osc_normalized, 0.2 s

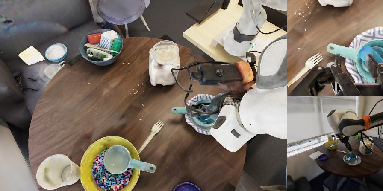R 621 144 108, -6 -48 -88, -84 50 -21, 46. Camera 886 207 626, -30 -35 -89, -74 67 -1

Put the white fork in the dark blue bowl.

[0.051, -0.031, -0.009, 0.098, -0.060, -0.187, -0.03]
